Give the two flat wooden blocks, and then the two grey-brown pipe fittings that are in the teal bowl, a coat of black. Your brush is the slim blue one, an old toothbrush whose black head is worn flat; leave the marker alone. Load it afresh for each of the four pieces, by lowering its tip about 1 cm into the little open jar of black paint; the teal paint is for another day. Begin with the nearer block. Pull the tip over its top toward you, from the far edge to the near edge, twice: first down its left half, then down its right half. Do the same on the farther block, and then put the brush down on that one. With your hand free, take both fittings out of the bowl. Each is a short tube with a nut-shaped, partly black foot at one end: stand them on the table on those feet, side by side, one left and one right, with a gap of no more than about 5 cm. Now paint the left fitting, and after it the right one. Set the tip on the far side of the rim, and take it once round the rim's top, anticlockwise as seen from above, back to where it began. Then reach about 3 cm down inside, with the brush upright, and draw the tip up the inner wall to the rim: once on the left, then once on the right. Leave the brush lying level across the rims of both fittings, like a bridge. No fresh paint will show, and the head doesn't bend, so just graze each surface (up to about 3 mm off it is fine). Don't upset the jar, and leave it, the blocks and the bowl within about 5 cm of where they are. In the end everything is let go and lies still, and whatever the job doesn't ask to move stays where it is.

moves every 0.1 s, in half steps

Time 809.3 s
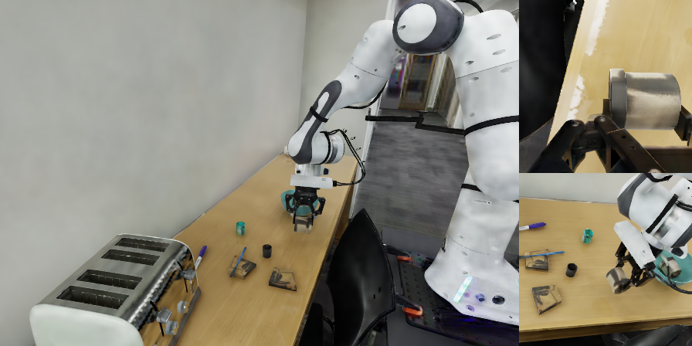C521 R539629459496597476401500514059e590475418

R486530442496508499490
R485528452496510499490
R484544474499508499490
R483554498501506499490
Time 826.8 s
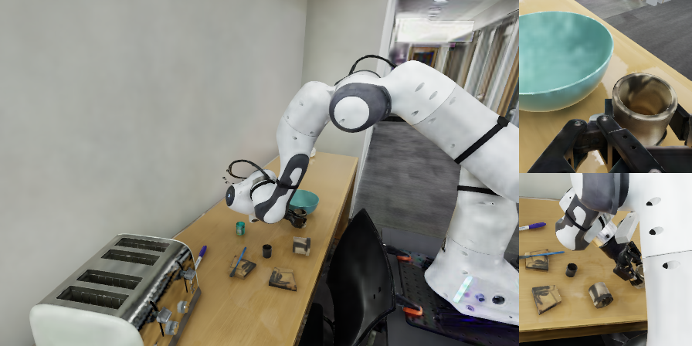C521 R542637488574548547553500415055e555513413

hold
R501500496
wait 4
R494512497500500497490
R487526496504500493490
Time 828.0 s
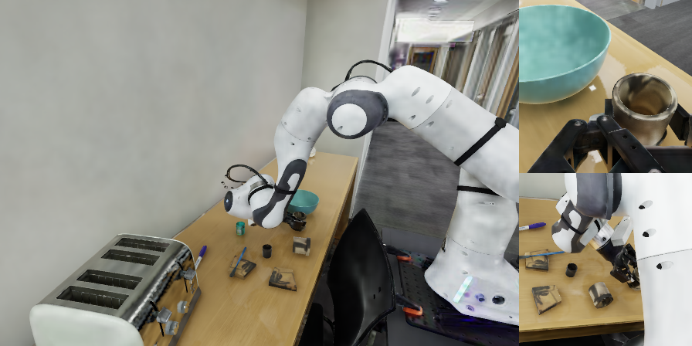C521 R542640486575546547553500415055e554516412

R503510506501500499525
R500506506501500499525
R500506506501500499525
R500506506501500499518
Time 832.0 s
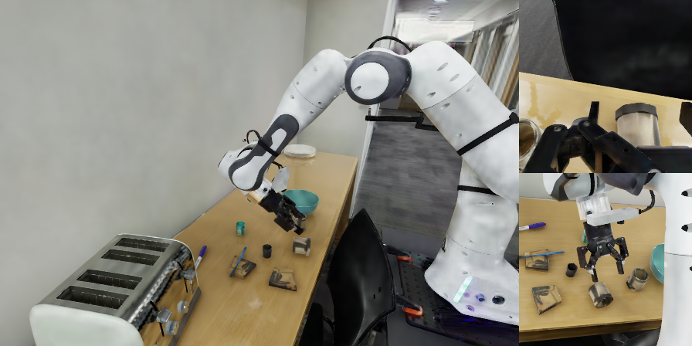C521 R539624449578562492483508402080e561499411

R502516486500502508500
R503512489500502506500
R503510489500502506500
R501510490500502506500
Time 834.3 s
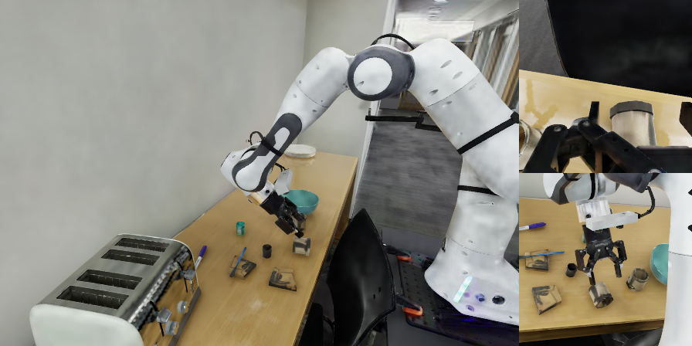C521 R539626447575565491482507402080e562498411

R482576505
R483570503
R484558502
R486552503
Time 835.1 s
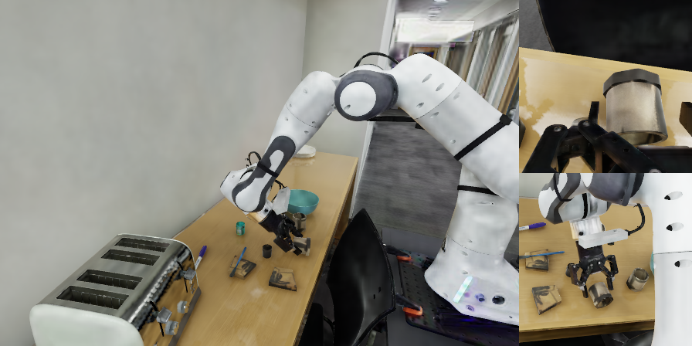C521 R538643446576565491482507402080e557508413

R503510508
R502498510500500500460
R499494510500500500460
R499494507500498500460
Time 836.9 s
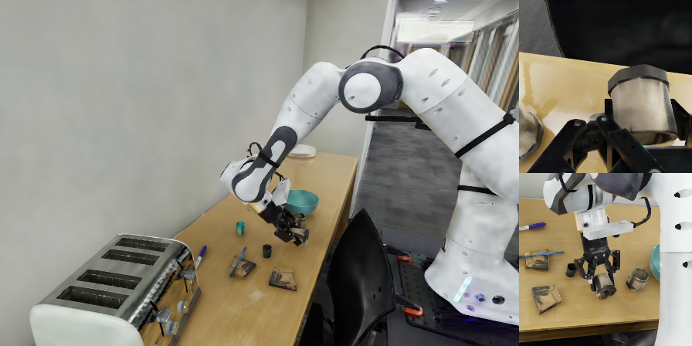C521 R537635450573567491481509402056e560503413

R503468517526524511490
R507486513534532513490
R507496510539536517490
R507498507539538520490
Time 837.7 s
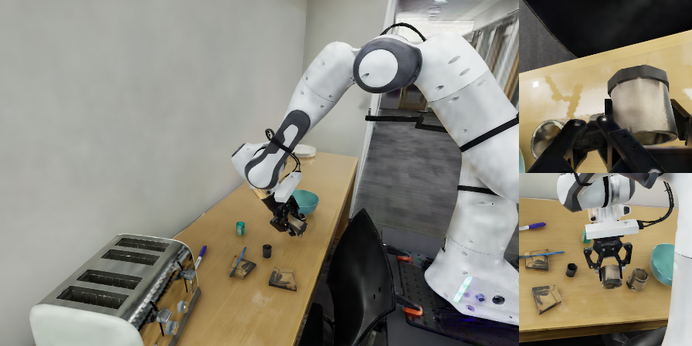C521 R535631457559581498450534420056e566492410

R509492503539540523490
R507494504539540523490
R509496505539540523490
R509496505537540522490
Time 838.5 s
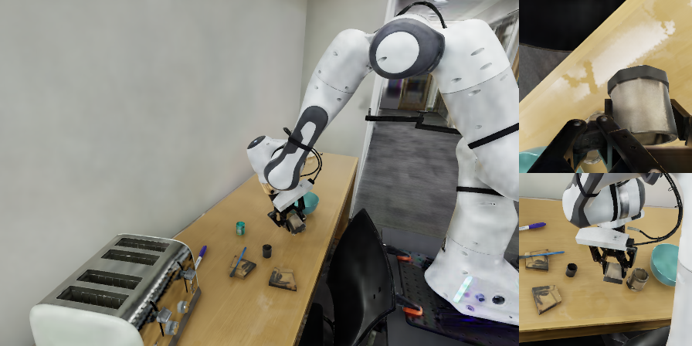C521 R533631461541590512419542459056e570484403

R512494508540536522490
R510494510540536522490
R510494510540536522490
R510494510540536522490
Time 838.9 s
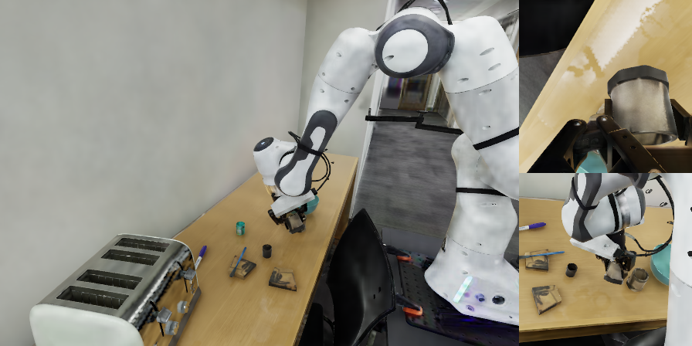C521 R533631464535591523410539482056e570483397

R510494510540536522490
R510496510540536522490
R509498511540536522490
R506502514540536522490
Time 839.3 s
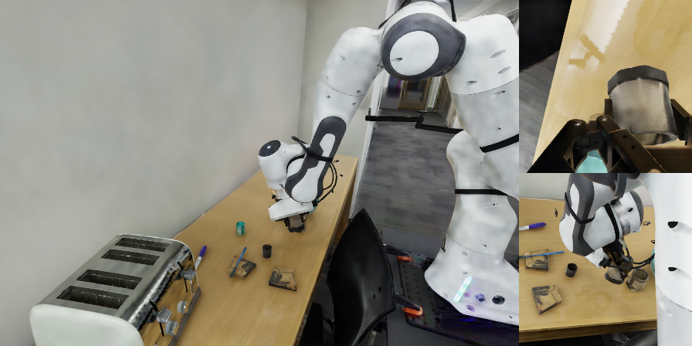C521 R533630464531589534405531505056e569483390

R505506515540536522490
R503508517542534520490
R505510518543534522490
R505510518543534522490
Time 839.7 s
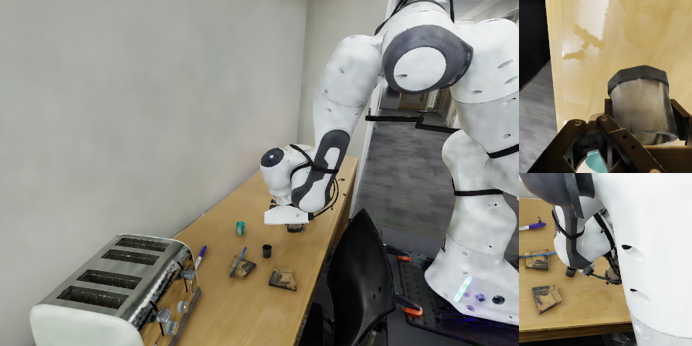C521 R533630465529585545405518526056e566487380

R505510518543534522490
R500518520540530519490
R498522523534524516490
R496520521524518512490
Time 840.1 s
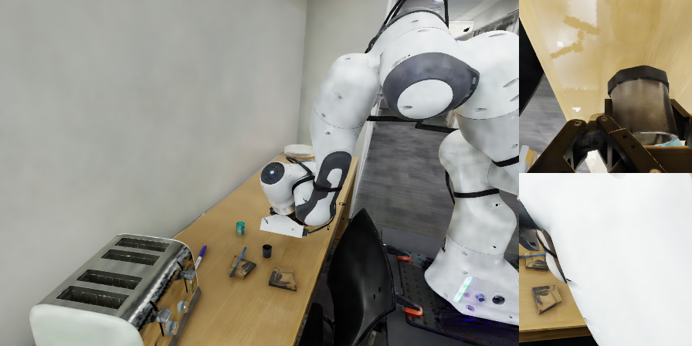C521 R533633465529579554409506541056e562494371

R495520523516510510490
R492516523510506507490
R491516521506504506490
R491516519504504504490
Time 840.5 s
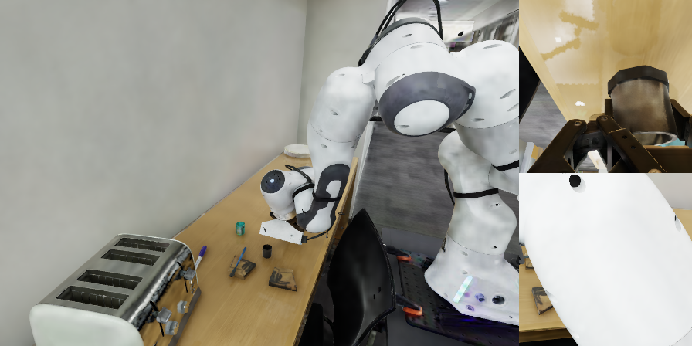C521 R534635466529577557410503543056e559498368

R489520514504504504490
R490520513502504504490
R490518510
R490516510
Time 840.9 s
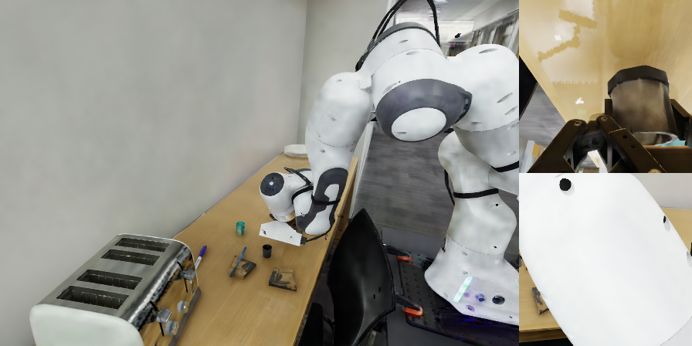C521 R534637467530576558410502543056e558500367

R490512507
R490510507
R492510506
R492510506
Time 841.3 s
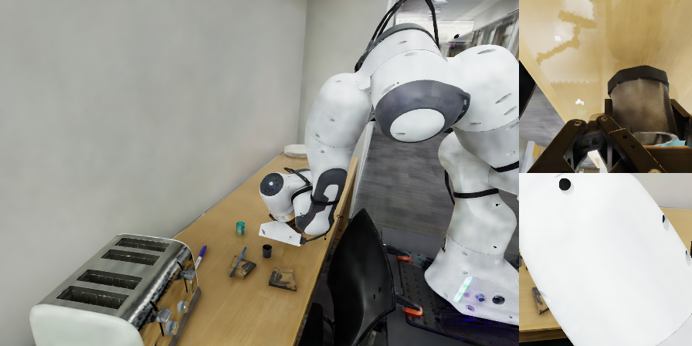C521 R533637467530576557410502544056e558501368

R493510507
R494508506
R497504503
hold
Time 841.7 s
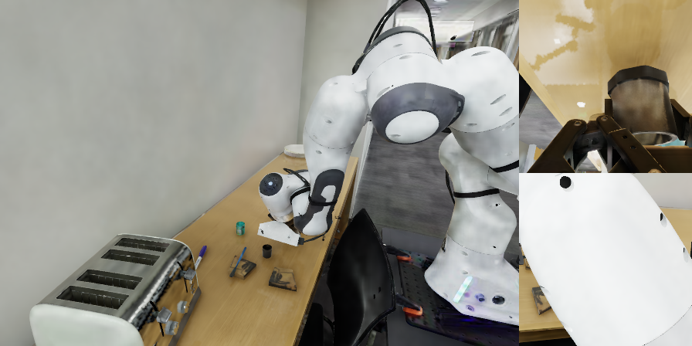C521 R533638468529577557411501545056e557502369

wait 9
R496520507
R490542516503500500490
R492542512
R495538509
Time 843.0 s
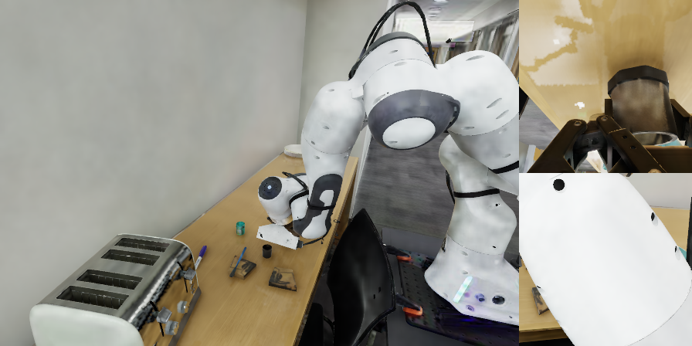C521 R532641468529577557411500545056e556504369

R503522506
R509506503
R506500503500500500524
R506500503500500500524
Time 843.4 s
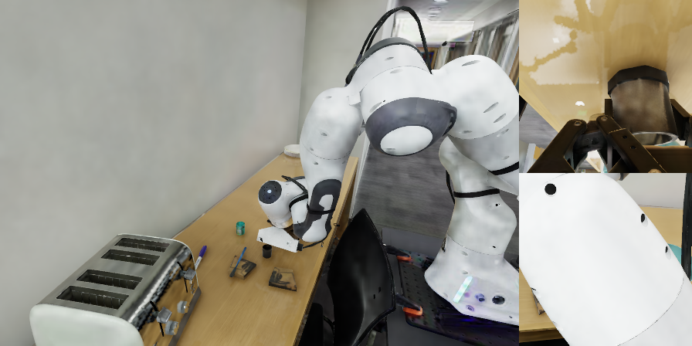C521 R532643468529576558411500545059e555506368

R506500503500500500524
R506500503500500500518
R506500503500500500509
R506500503
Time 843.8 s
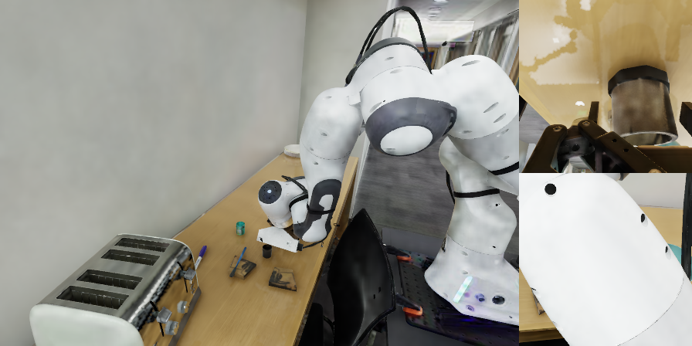C521 R532643468529576558411500545080e555506368

R506500503
R506500503
R506500503
R503498503
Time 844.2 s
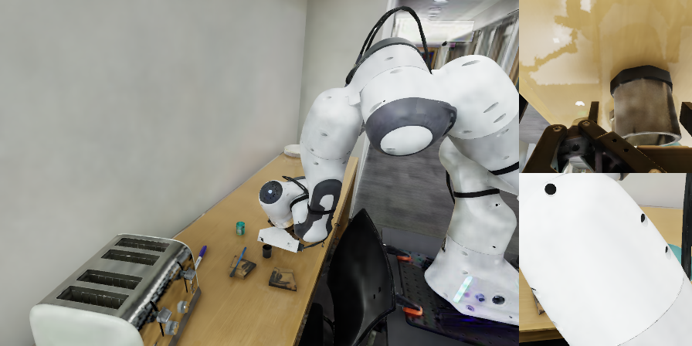C521 R533643468529576558411500545080e555506368

hold
hold
R502464483
R503430465
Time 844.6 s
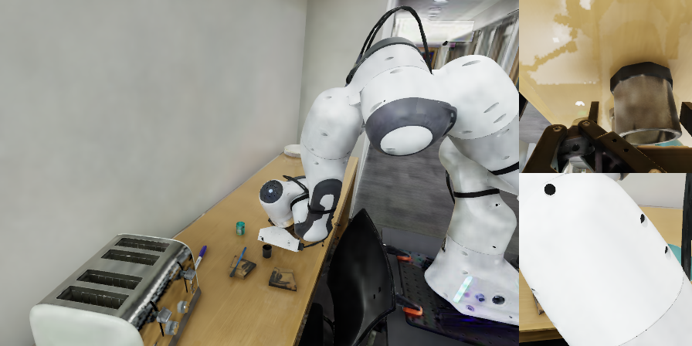C521 R533642469529576559411499545080e556505368

R503428467
R503438470
R505438472491500497460
R501432476486500498460
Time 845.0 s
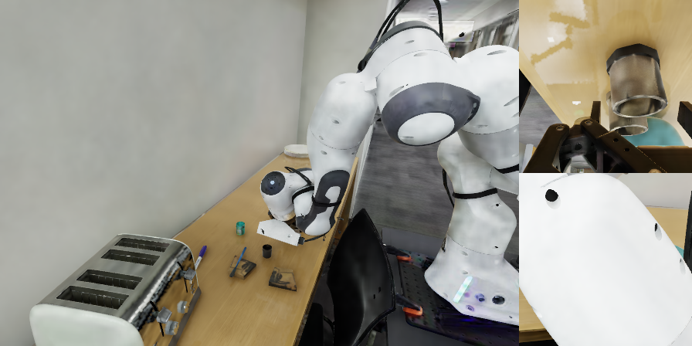C521 R531634467526576559410496544073e560499365

R497422475472498501460
R494414472459496505460
R482430461446494510465
R472446454440492514474
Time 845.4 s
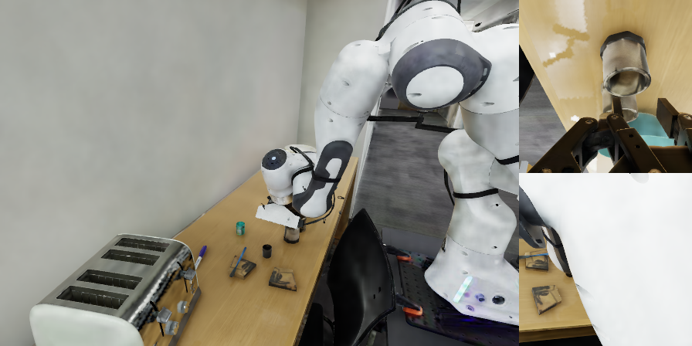C521 R528625466522584549410499543036e567488373

R458468443435492516483
R446480438434492517493
R438486435437490517500
R431488439441490516500
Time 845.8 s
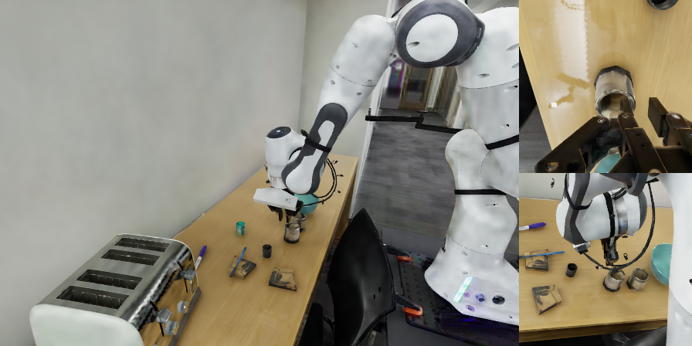C521 R522624459511597523409501541024e575478391

R428492442444488516500
R429496444442488514500
R429500444442486514500
R429500447441486516500
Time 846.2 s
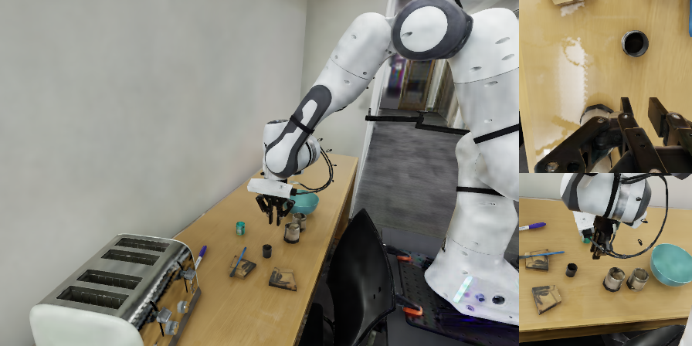C521 R513624452501600497407502537024e578477402

R428504448442486517500
R424508450442486517500
R424514450442486517500
R421518450442486517500
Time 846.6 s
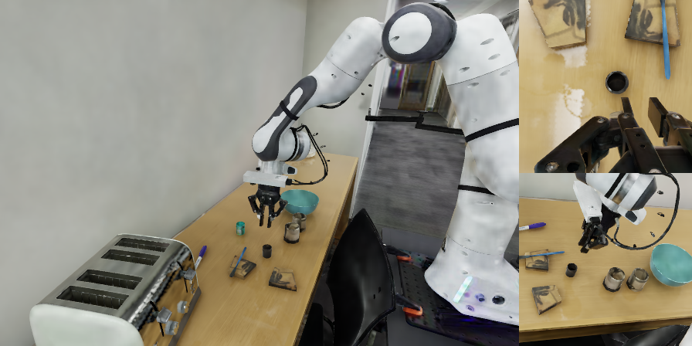C521 R504623446493596471406503533024e578480411

R418520450441488518500
R418520450441488518500
R420522454440488520500
R423524457441488521500
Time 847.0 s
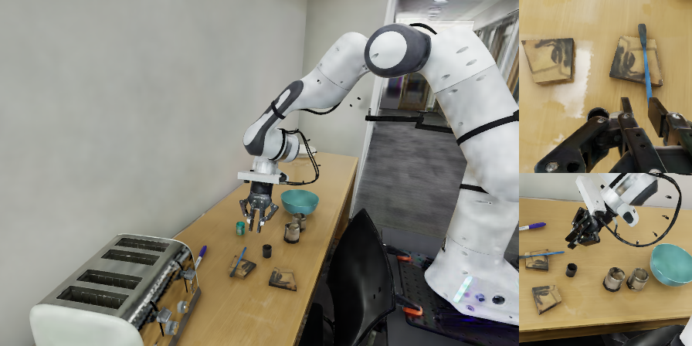C521 R495625441486584448404502529024e575489421

R440520468455490515500
R451528473466490512500
R460530476476492508500
R463528473480492506500
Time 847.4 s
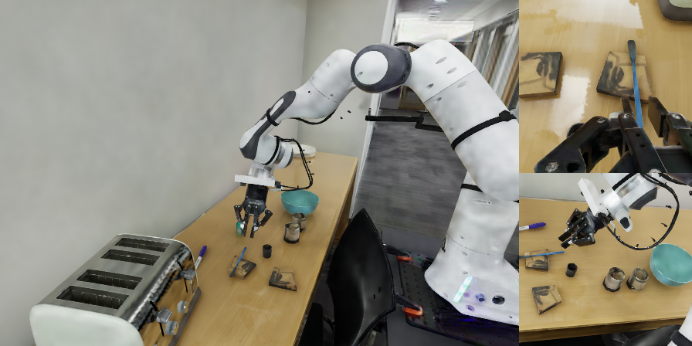C521 R490629439483575437404501527024e572497428

R470520474483494506500
R477518478487494505500
R484516482489496503500
R487514485489496503500
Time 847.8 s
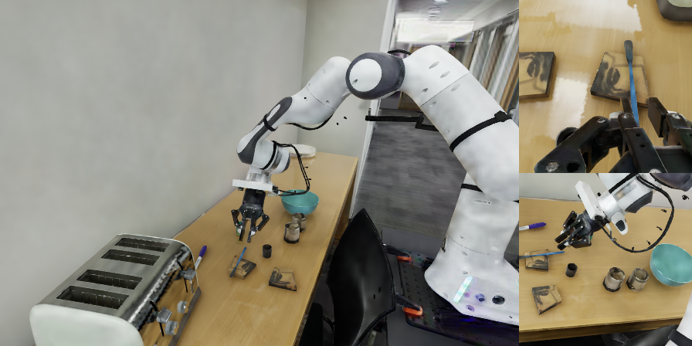C521 R488633438483574435404500526024e570501429

R487516485489496503500
R488518483490496502500
R488516483490496502500
R488512483492496503500
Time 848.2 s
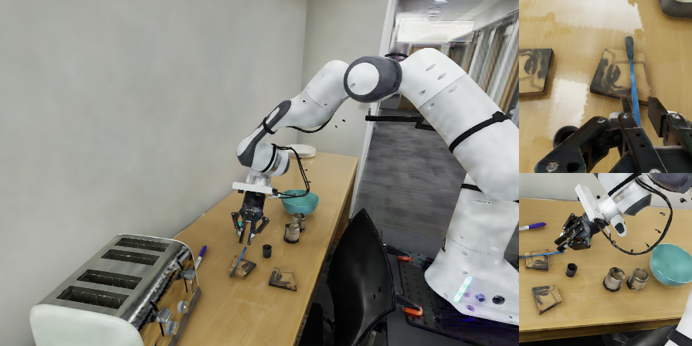C521 R488635438483573434404501526024e570503430

R488506483492496503500
R487502485492496503500
R487500485492496503500
R487500485492496503500
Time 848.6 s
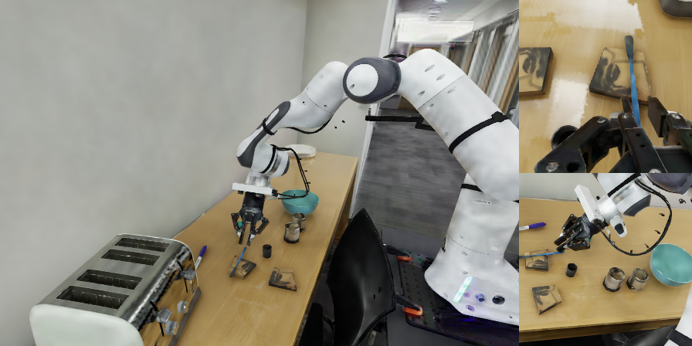C521 R488635438483573434403500526024e569504430

R490500485492496503500
R491500486493496502500
R496500490494498500500
R498500496
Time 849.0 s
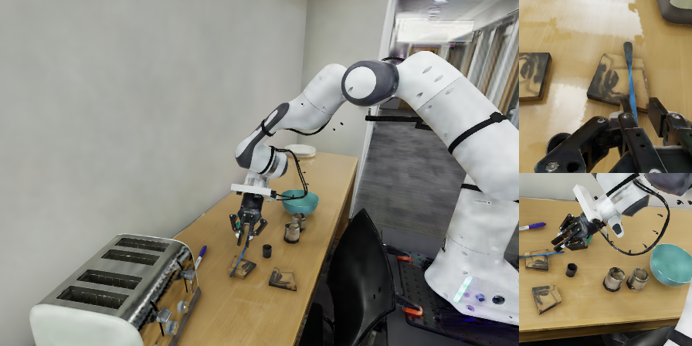C521 R487636436483571432403500525024e569505430

hold
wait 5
R501508499
R500520500
R500530500
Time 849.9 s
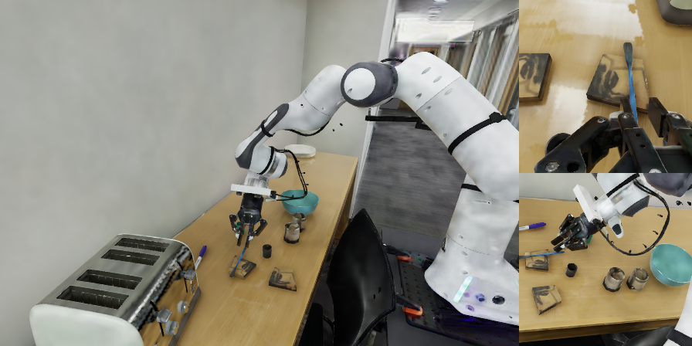C521 R487636436483570431403501525024e568506431

R499538499
R496532502
R494524503
R493514504
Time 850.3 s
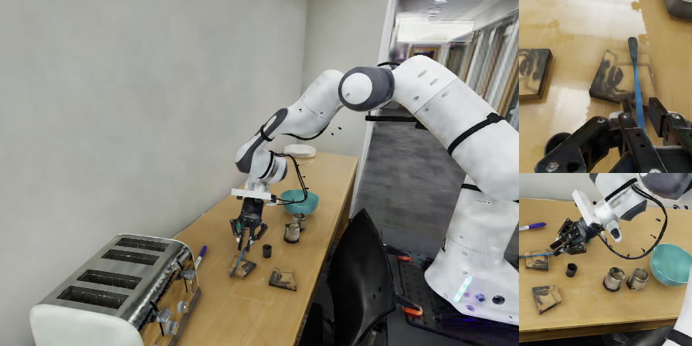C521 R488640435484570430403502524024e568508431

R492508506
R493506507
R494506506
R493524502
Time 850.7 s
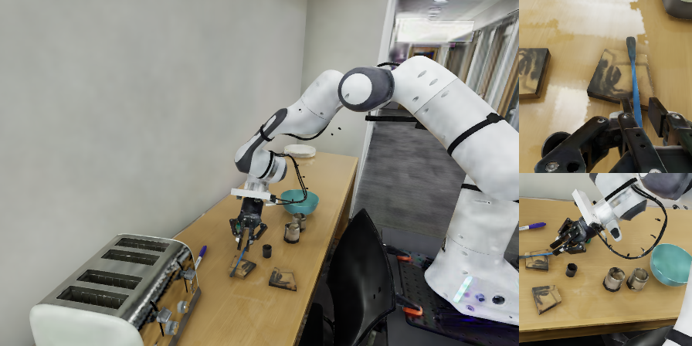C521 R487640435483570430403501524024e567509431

R490542499
R494538500
R499526504
R500514506503500500476
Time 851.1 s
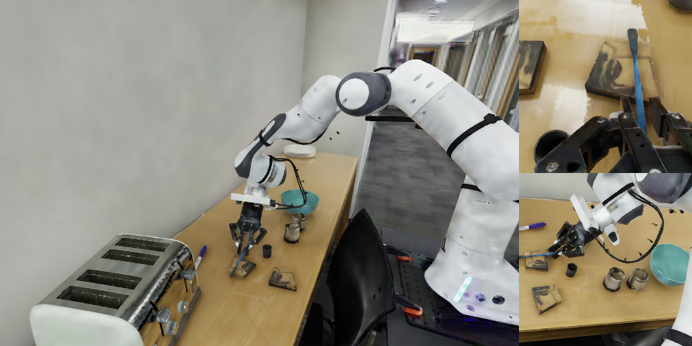C521 R487644435484570430403501524023e567512432

R499504507504500501476
R499500507504500501479
R500500506503500500488
R502500504503500500493
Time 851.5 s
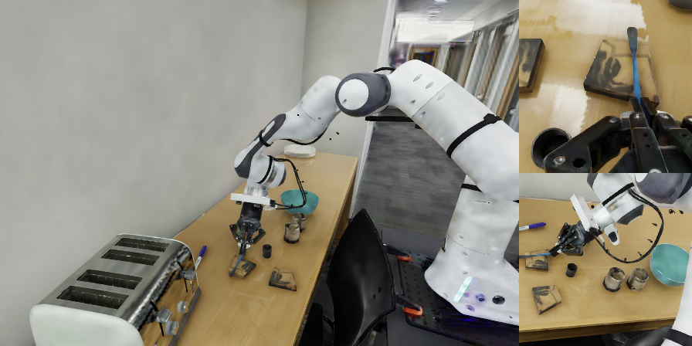C521 R486644435483570431403501524007e567512432

R502500504503500500493
R502500504503500500493
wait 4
R507480504504500498493
R512458508506502497493
R526438519520506494493
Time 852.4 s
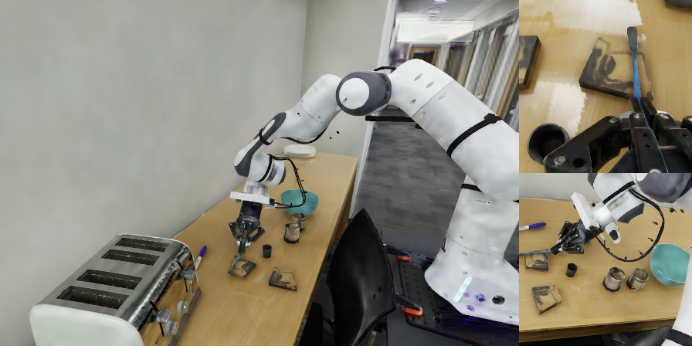C521 R485643438482572433403499525007e567510431

R544422526532512489493
R560412530543516483493
R571406524549518480493
R578408516550520479493
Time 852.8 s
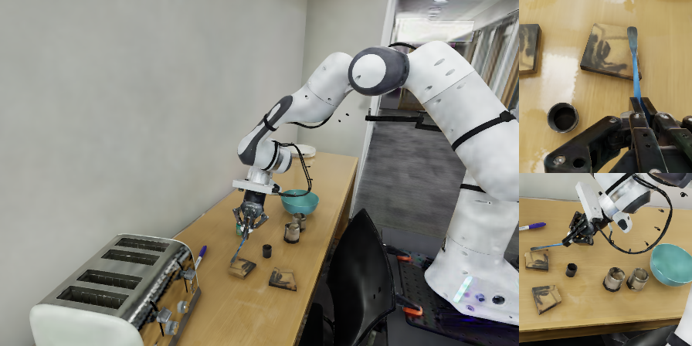C521 R489633445480585451405496532007e571496424

R580412512550520479493
R582418509549522478493
R579422509549522480493
R577424507548522482493
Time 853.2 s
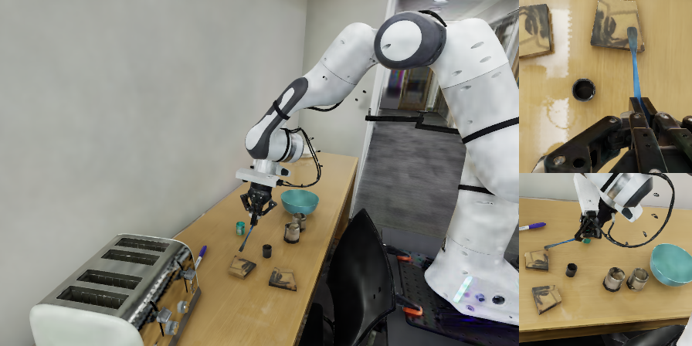C521 R496622450484596477408494539007e576482411

R572428505548522482493
R568430501546522483493
R564434500548524485493
R559438499548524487493
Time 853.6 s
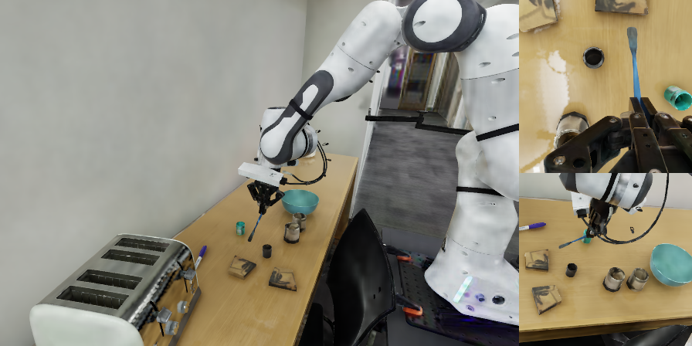C521 R503612454491600504412490546007e582473399

R556442496548524487493
R552450492546522489493
R548458487546522489493
R539480488531518494493
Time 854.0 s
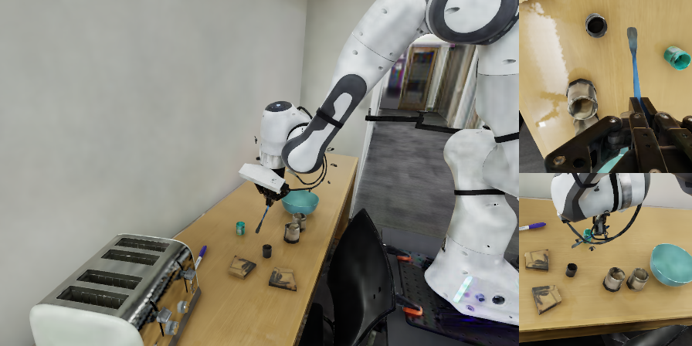C521 R509605454498596530415483550007e587469389

R532498489517512497493
R528510496507508498493
R524512506504506498493
R520514508
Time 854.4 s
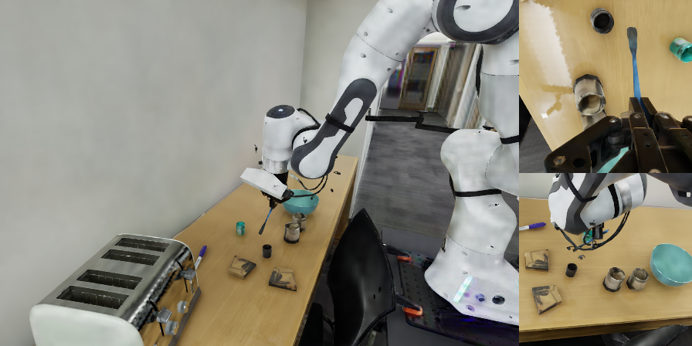C521 R512606452500594533417482552007e587469386

R516514507
R510512504
R510508504
R507504504
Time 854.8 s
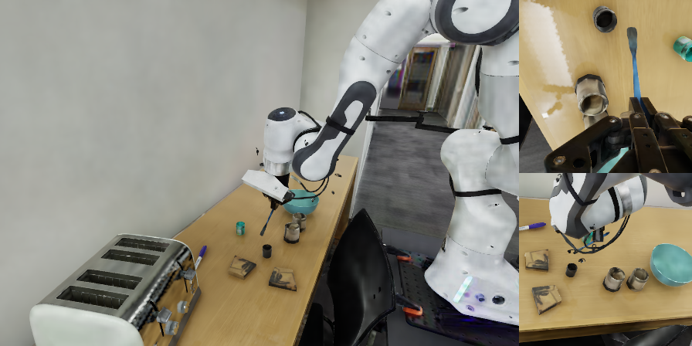C521 R512608452500594534417481553007e587469386

R507502504
R506502503
R506502503
R506502503
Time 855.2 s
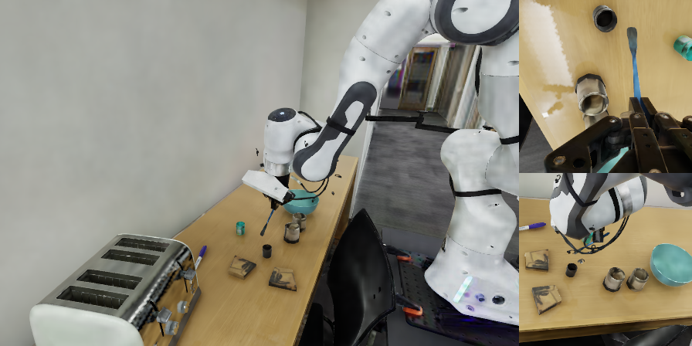C521 R513608452501594534417481553007e587469386

R506500503
R503500503
hold
hold
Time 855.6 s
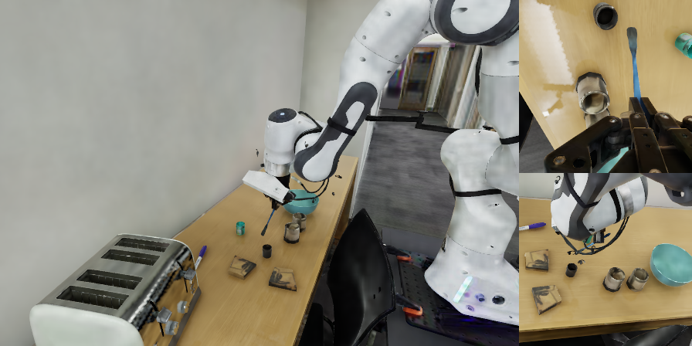C521 R513608453501594535418481553007e586469386

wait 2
R511514488498500493493
R523530475498500484493
R522530477497500486493
R515522478497500486493
R508512486497502492493
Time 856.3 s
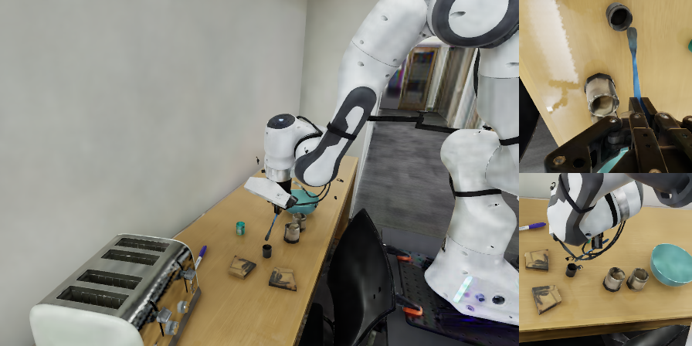C521 R516611451505594535416485552007e585470385

R504504490497502494493
R500508492497502492493
R498514490495502487493
R496512493496502490493
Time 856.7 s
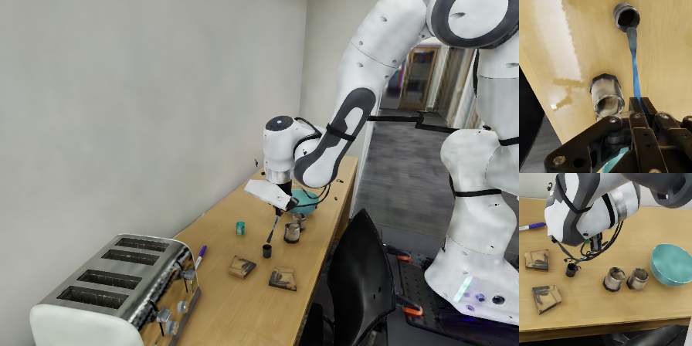C521 R517612450508594534416487553007e584471384

R491508497496502493493
R492506503497500494493
R496502504497500494493
R494502503497500494493
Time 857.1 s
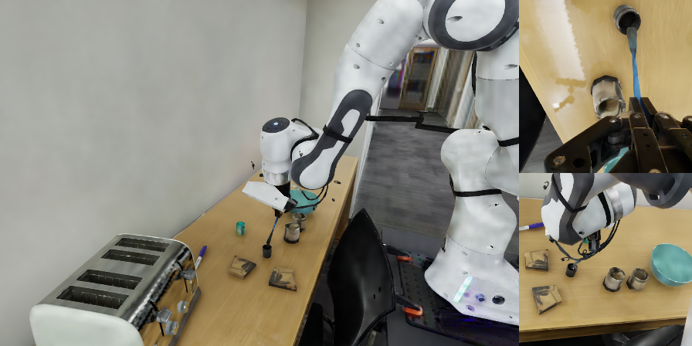C521 R516613450509594534417488554007e583472384

R496500502496498496493
R489514506496498493493
R485528510496498490493
R483534506497498489493
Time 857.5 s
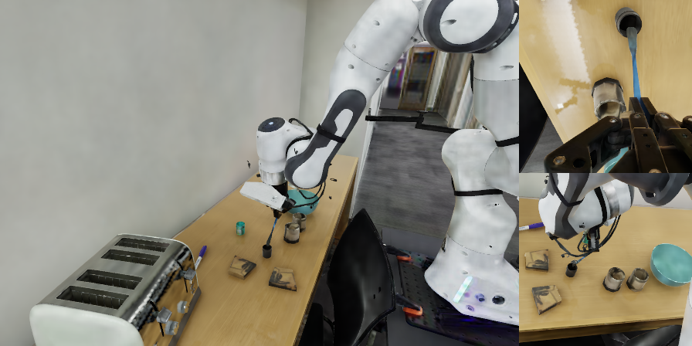C521 R515615450512594532416492554007e581473385

R482534502498498487493
R483526500500498486493
R484514502498500484493
R487490505497500486493
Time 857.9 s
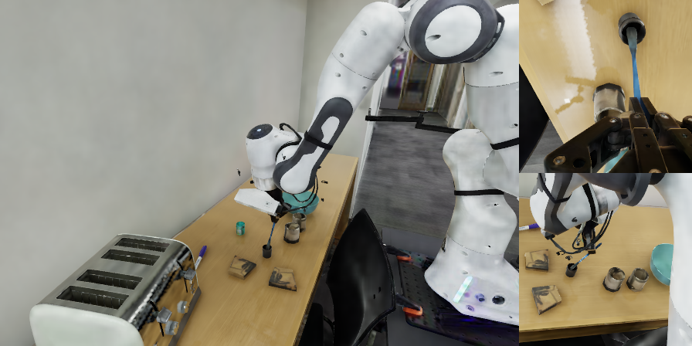C521 R513618449518593531416499554007e576477385

R490472504497500489493
R494458506494500489493
R499452504494500489493
R515450517497500497493
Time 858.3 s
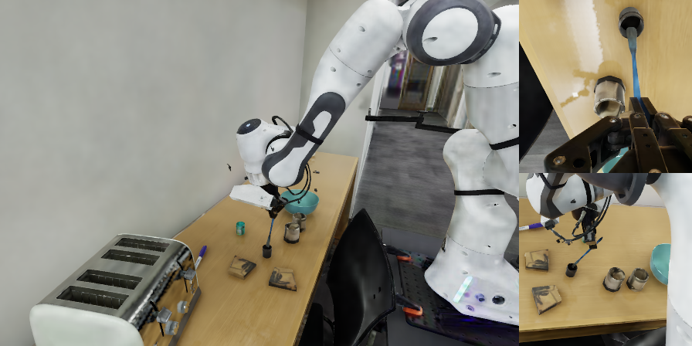C521 R512614450524593529416505554007e576477385

R530448529502498507493
R553450545506498517493
R574452556510498524493
R581456552511498529493
